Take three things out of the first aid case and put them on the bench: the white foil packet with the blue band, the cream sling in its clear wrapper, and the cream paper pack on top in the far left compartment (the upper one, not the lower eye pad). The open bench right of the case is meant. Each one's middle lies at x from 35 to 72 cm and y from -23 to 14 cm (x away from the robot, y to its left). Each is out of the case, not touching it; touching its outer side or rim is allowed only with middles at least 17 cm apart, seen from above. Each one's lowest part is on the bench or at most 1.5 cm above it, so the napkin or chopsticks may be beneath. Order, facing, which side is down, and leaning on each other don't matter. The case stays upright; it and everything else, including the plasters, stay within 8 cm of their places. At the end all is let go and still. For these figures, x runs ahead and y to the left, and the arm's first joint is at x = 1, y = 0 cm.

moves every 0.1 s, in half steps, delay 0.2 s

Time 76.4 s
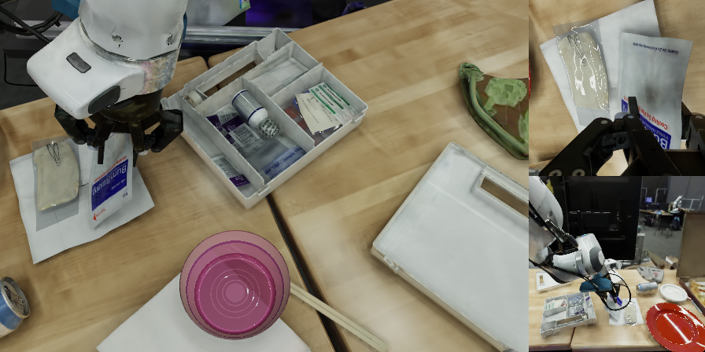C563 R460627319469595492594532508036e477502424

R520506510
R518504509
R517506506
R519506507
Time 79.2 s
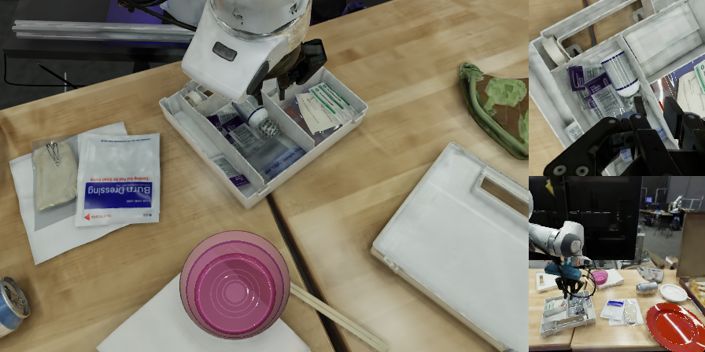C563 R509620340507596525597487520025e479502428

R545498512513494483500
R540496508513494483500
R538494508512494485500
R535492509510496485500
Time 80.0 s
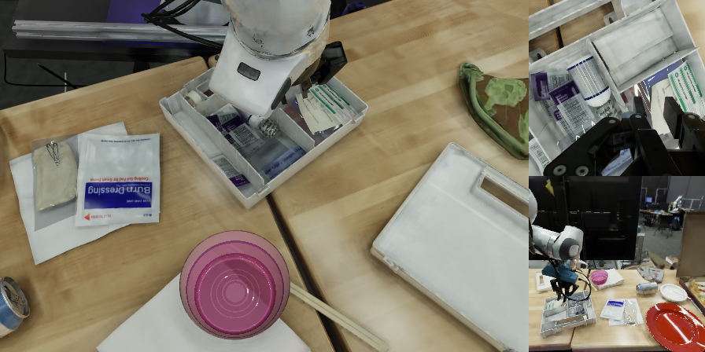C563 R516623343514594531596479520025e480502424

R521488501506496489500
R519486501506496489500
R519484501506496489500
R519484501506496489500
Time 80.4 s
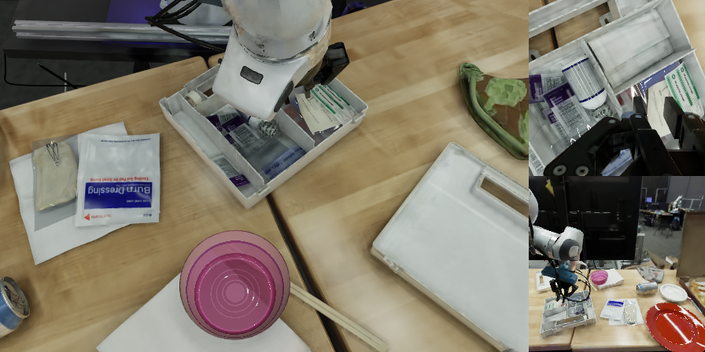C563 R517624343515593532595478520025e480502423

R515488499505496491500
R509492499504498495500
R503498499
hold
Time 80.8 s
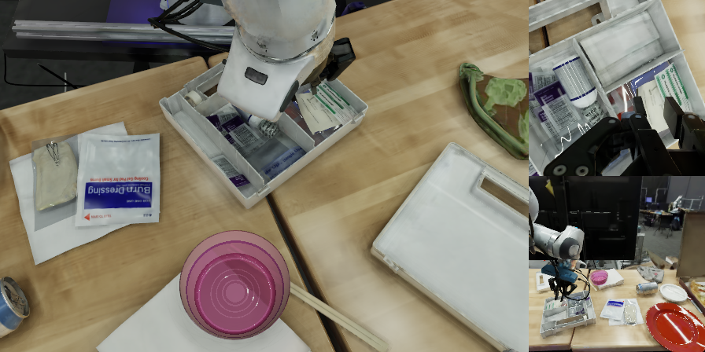C563 R519622344517592535594474521025e480502422

hold
hold
hold
hold
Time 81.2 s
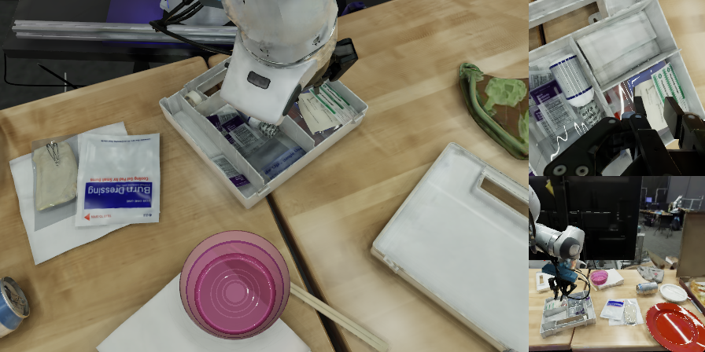C563 R520622343518592536594473522025e480502421

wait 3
R497514503
R495528507
R497538509
R498546512
R499544508
R500540504
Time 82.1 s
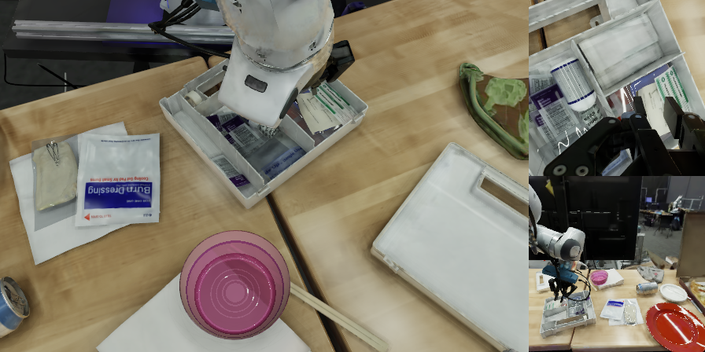C563 R519624345518591537594473521025e480502420

R501530503
R504522500494500500500
R509516499494500500500
R513514500494500500500
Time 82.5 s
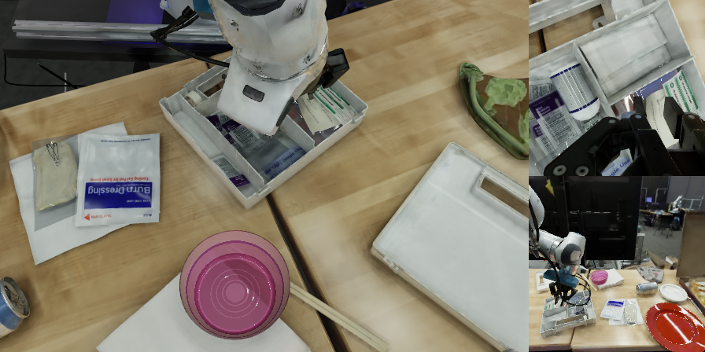C563 R519628346518591538594473521025e480503419

R516512502494500500500
R518512502494500500500
R520510503494502500500
R521508501494502498500
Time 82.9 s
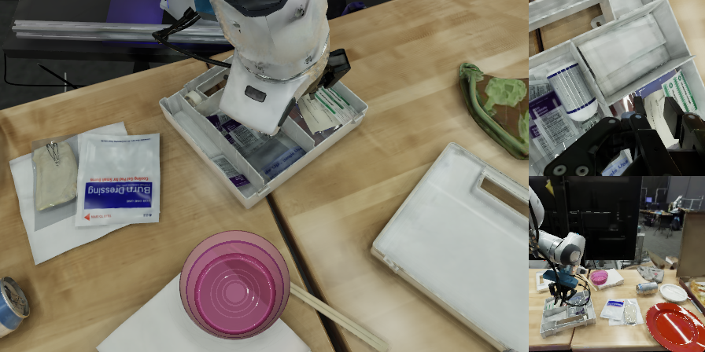C563 R520628346518591538594473521025e480503419

R521506501496504492500
R521502501498506489500
R519498501500506483500
R515496499501508479500
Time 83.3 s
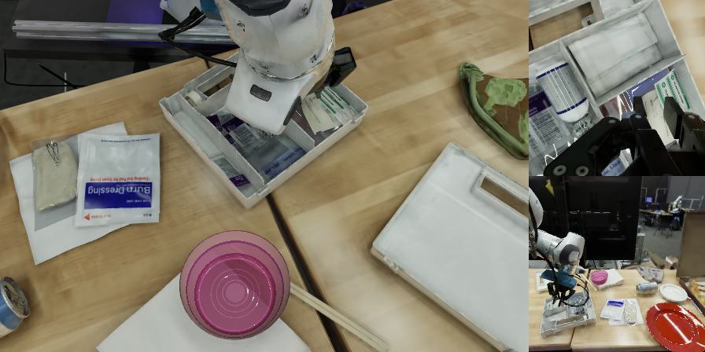C563 R522628346521590538593470520025e481503419

R511494500505508476500
R509492503508510473500
R507492505509510471495
R508492503509510471495
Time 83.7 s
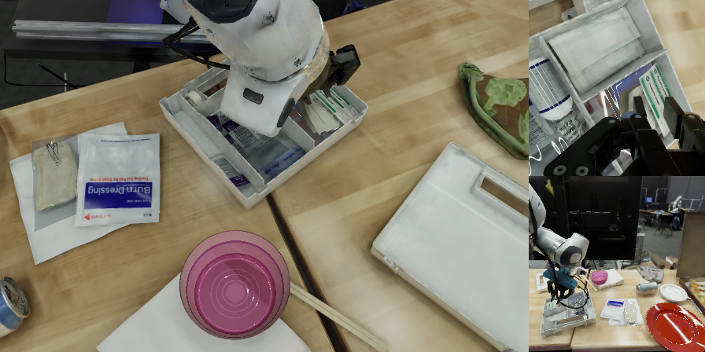C563 R525626346532587538590460516025e480503418

R503496503508508473488
R501500503510508474492
R497506503506506483481
R495510502503504491487
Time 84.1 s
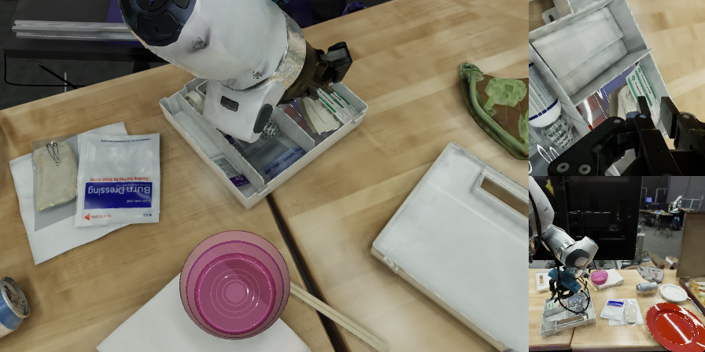C563 R526624346547579540584446510015e479503417

R495508502503502497490
R499504504
R494494498
R488486493
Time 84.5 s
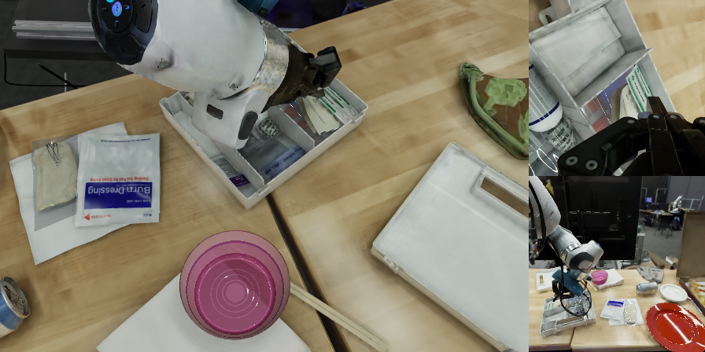C563 R526624346552575540580441507000e478503415

R480476486
R473468481
R468460482
R467456486
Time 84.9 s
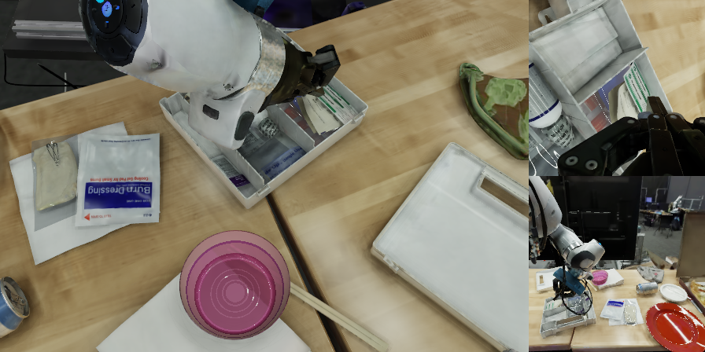C563 R525622344553574541580440506000e478503415

R469452491500498506500
R470446495499498508500
R477462500499498508500
R482476504501500509500
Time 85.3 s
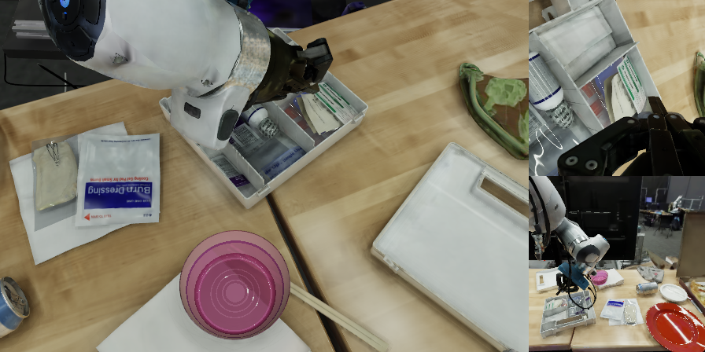C563 R522615341555573540578438506000e477503416

R485492507501500509500
R486500510503500510500
R486504508502500511500
R486504508502500511500
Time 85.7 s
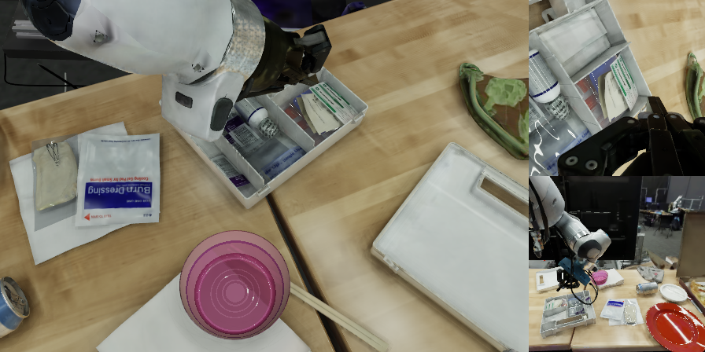C563 R521611340555573540578437508000e477503418

R489502507501502509500
R496500505
hold
hold
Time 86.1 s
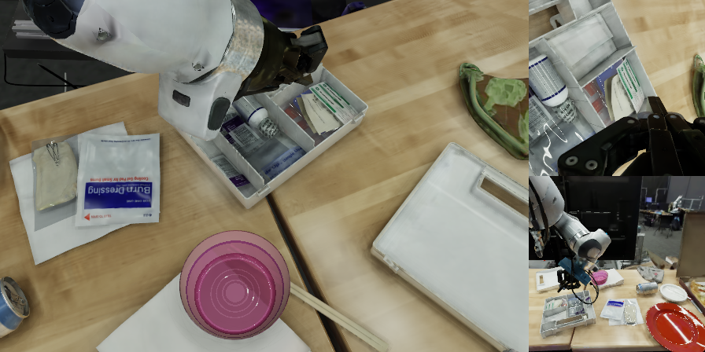C563 R520612341553575541580440507000e477503418

R502502505
R502504505
R501504503
hold
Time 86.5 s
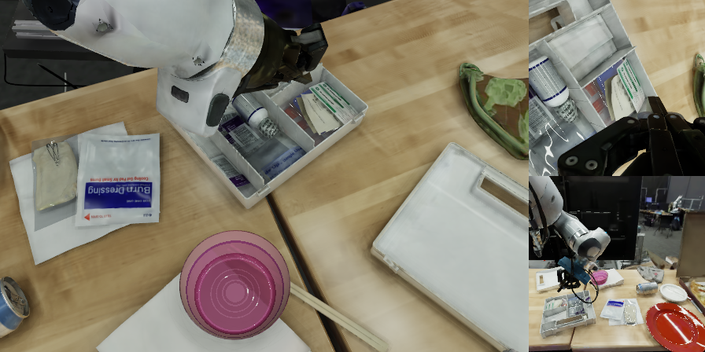C563 R519611341552575541581441507000e477503419

hold
hold
hold
R504518501496496511514
R505536504491492524508
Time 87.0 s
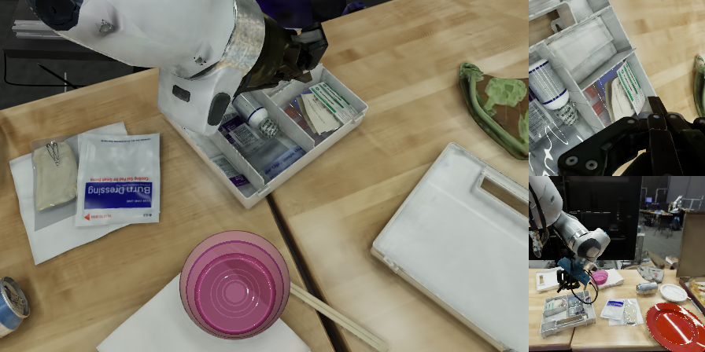C563 R519611341552575541581441506000e477503419

R511548506488488534514
R514548509489488536505
R512542509488490532507
R505528504492494521500
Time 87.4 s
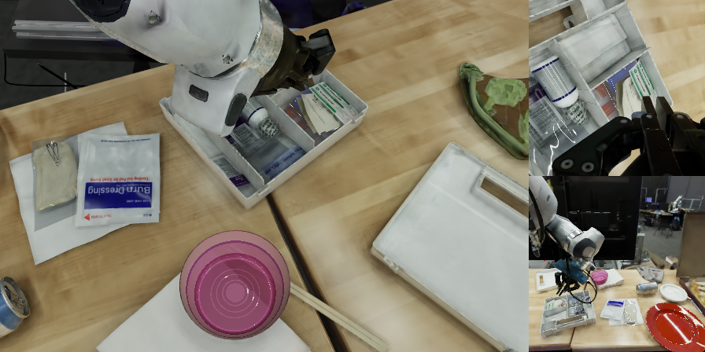C563 R520616342541582540586451512013e478502420

R499524502494496517509
R496520499494498515509
R498522499494498515507
R502522501494496515500
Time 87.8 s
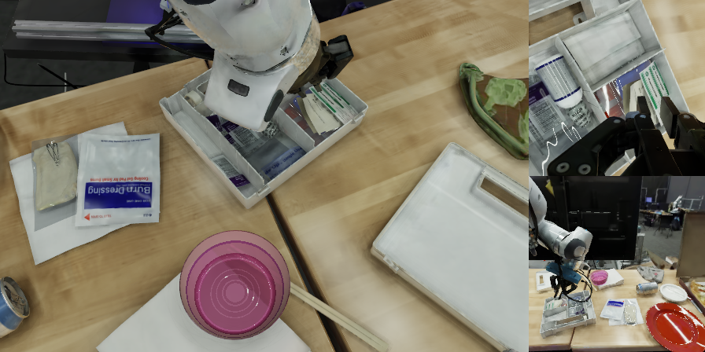C563 R521620343529588538591462518022e479502420

R506524502494496515500
R506524502494496515500
R504518501496498511500
R502514501498498506500
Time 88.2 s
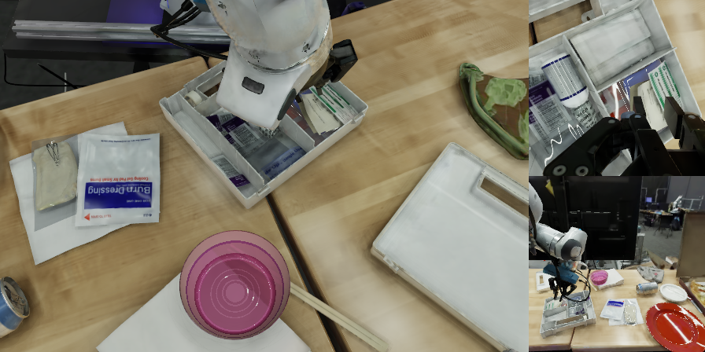C563 R521623344522591536593470520026e480502421

R499508497
R497506497
R500506496
R500506496
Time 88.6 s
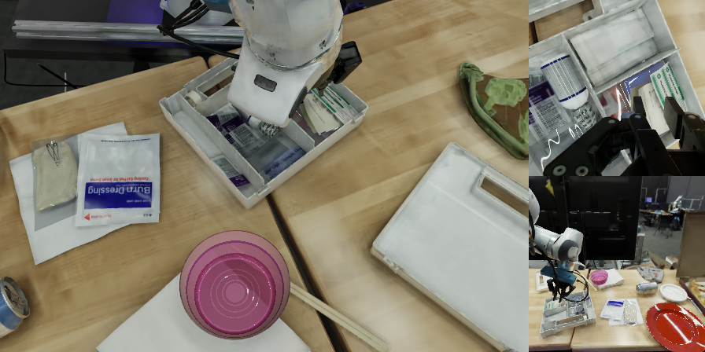C563 R522624344518592535594473522026e481502421

R500506496
R499504497
R499504497
R501504498
R501504498
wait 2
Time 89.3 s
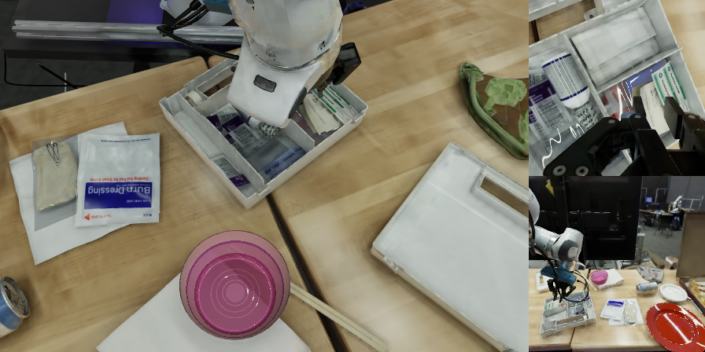C563 R521625344518592535594473522026e481502421

hold
hold
hold
hold
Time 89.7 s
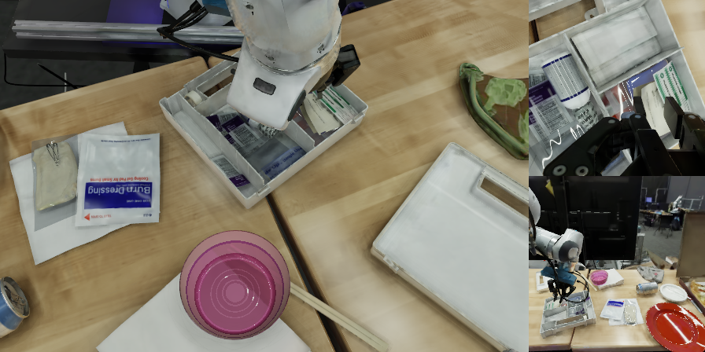C563 R521625344518592535594473522026e481503420

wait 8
R501508503
R502516505
R502518505
R502522507
R501524509
R500524511
R500520511
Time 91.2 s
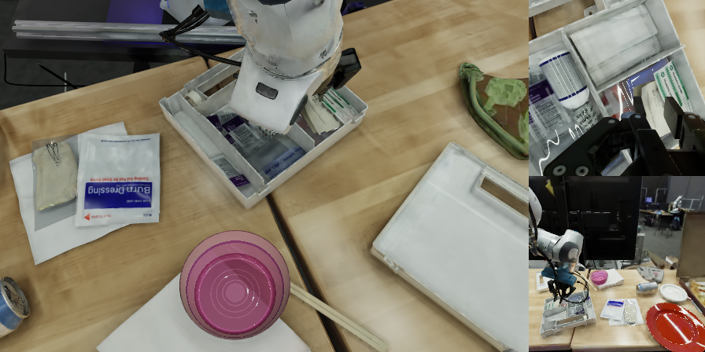C563 R522627344518592536594473522026e481503419

R500518511
R502518511
R503514510
R501510509
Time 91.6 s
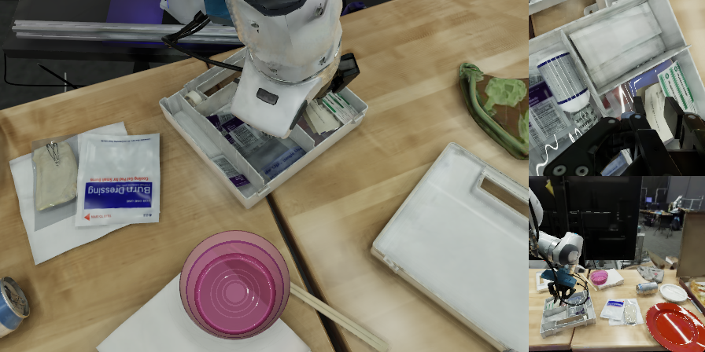C563 R522629344517592536594474522026e481503418

R501508509
R502506507
R502506507
R502506507
R502504507
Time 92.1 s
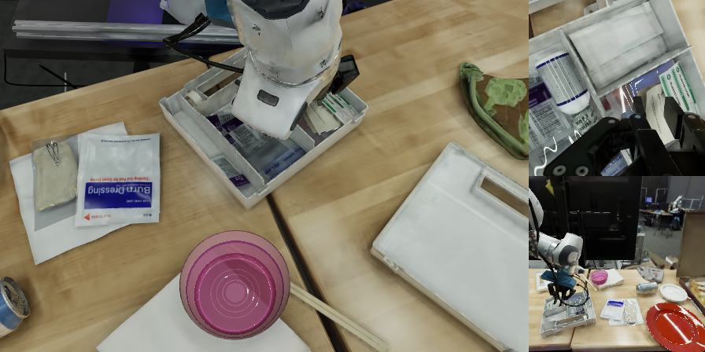C563 R522630344517592536594474522026e481503417

R502502507
R502498505
R503496503
R504494501
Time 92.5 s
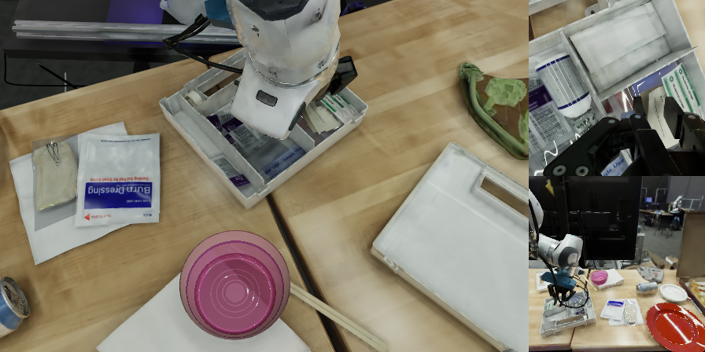C563 R522631345517592536594474522026e481503417

R502494501
R499496502
R499496502
hold
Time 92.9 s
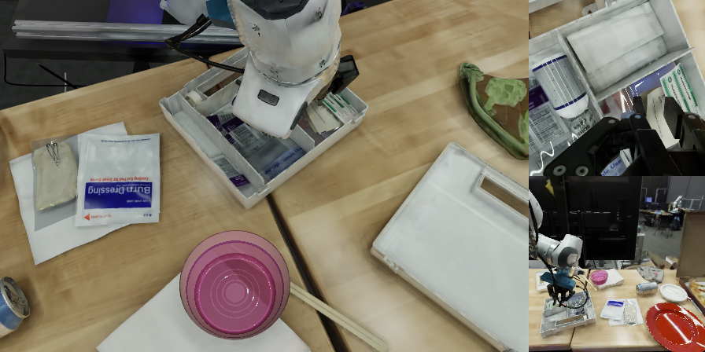C563 R522631345518592535594473522026e481503417

hold
hold
hold
hold
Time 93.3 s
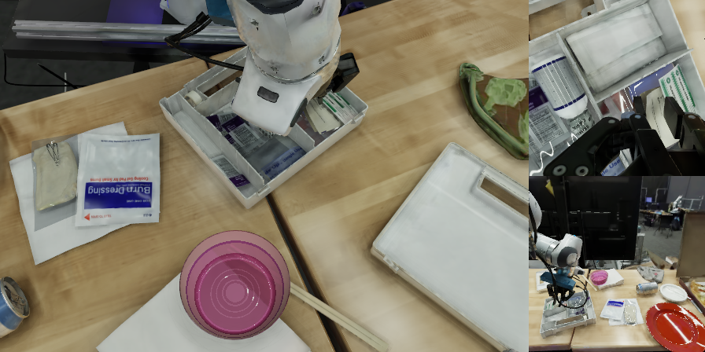C563 R522630346518592535594473522026e481503418

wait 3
R502500501
R506500502
R508500501
R510500502
R512498502502504494500
R513494500503506491500
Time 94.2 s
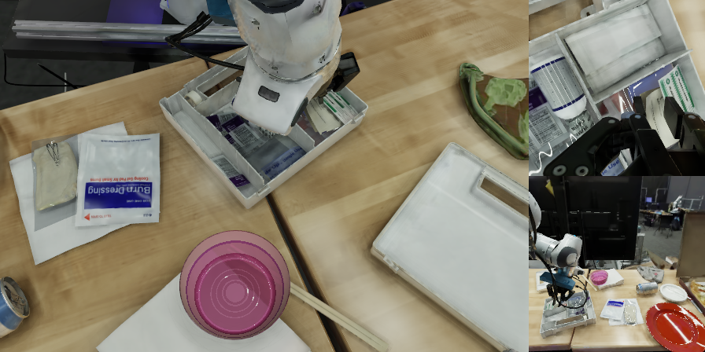C563 R523630346518592535594473522026e481503418

R513492500506506485500
R509488499508506479500
R508484501510508474500
R506482502513508471500
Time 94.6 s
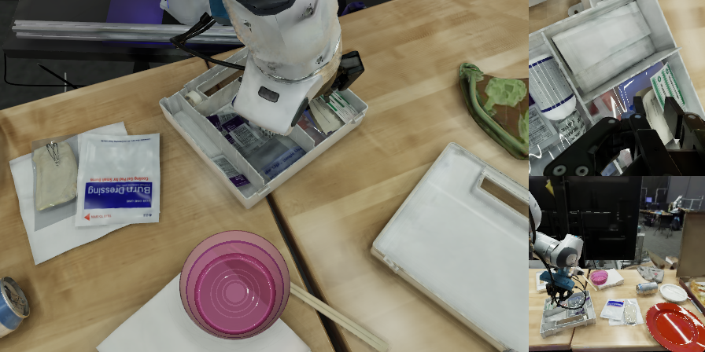C563 R525630346524590535593468519026e481503418

R504480501514508469495
R504480501514508467495
R504486501516508469488
R504492501515508471492
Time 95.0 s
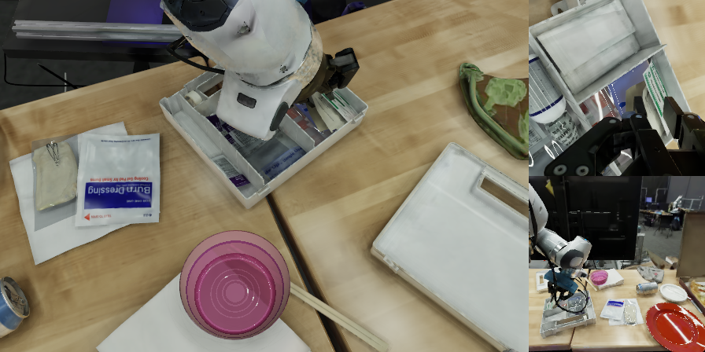C563 R527627345539585537588454514023e480503418

R499500502511504481481
R497504501509500488487
R497502501508498495490
R500498500508498496500
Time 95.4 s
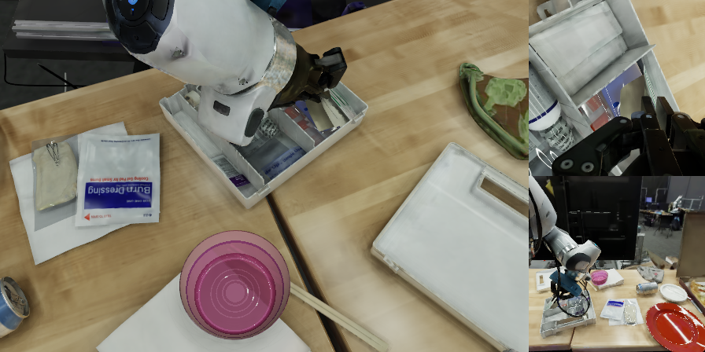C563 R526626345550578538582443508006e479503417

R495490496508498496500
R488480491508498496500
R480470484507498498497
R475462480507498498497
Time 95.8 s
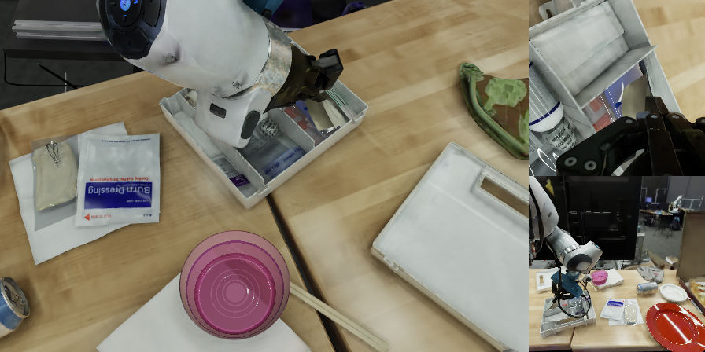C563 R526626345551577538581442508003e479503416

R472454479506498500497
R469448480
R470442483505496504497
R473436488505496504497
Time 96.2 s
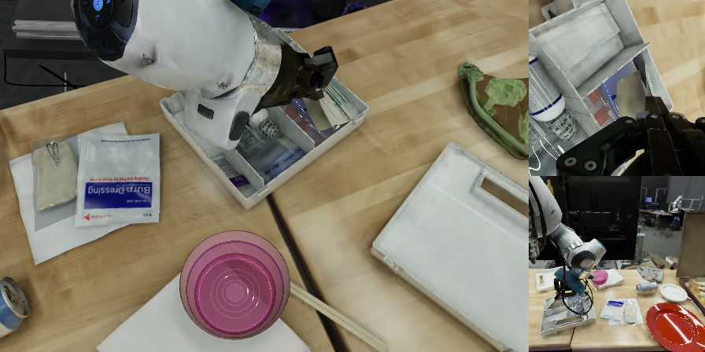C563 R524621343554575538580440507003e478503416

R477450494504498506497
R481468499506498507497
R484484503508498507497
R485494505508498507497
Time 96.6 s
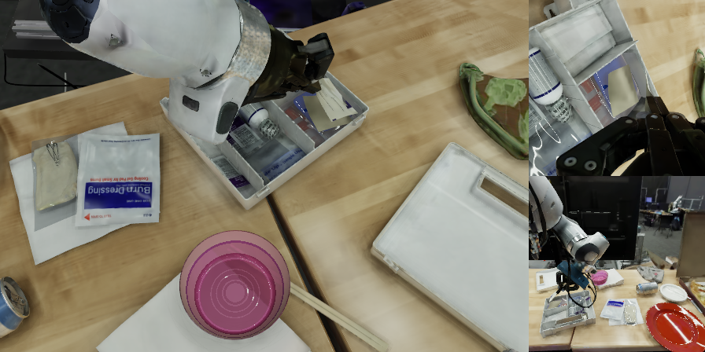C563 R522614340555575538578438508003e477503418

R485496505508498507497
R484496503508498507497
R489496502506498507497
R494498498505500504497
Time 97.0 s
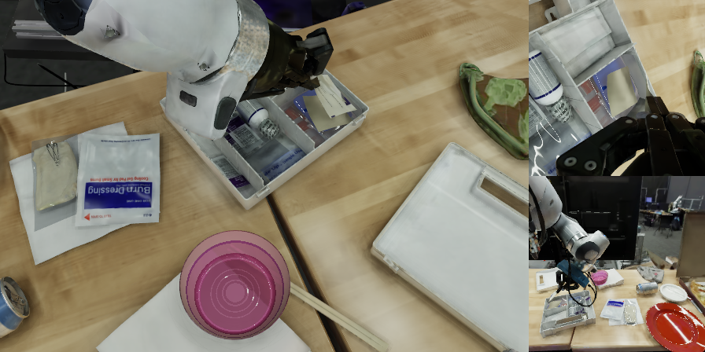C563 R521613341554575539579439508003e477503419

hold
R503504497
R503504499
R503504499
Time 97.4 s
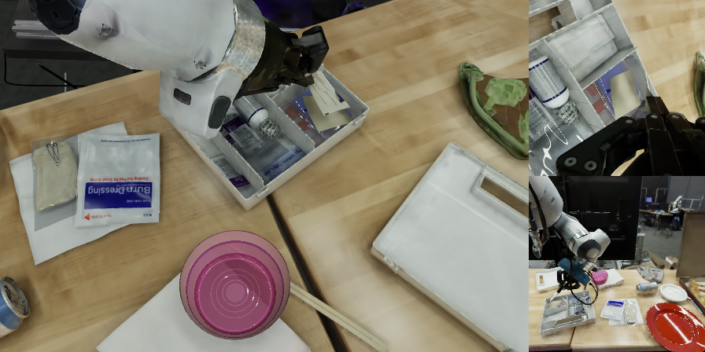C563 R520612341552575540580441507003e477503419

hold
hold
hold
hold
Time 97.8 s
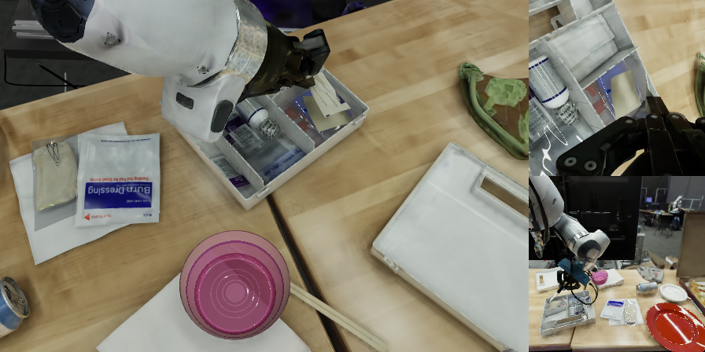C563 R520613341552575541580441506003e477503418

hold
R485500488
R469500474
R448500457
R433502443
R429504438
R426506434
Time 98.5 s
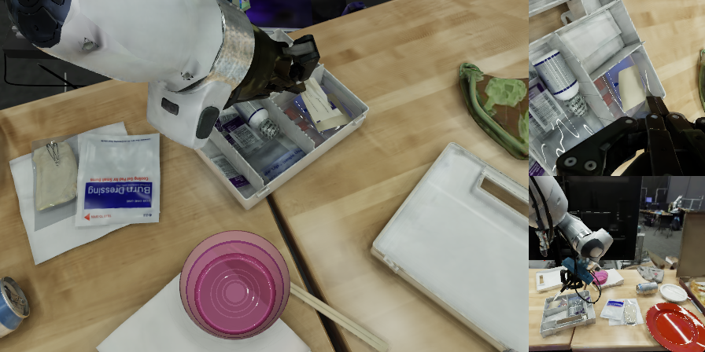C563 R516612337552576540581442506003e476503415

R425508432
R424508429
R445506446499494497497
R445504446499494497497
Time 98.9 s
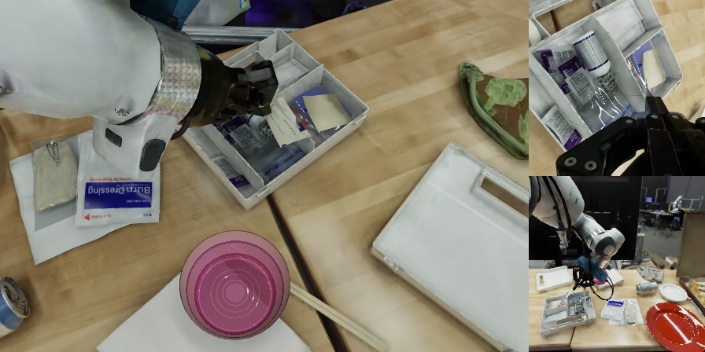C563 R505613328552576540581442505002e475505408

R442504442499494497497
R434502437500496496497
R445502448498496495497
R443512447498496495497
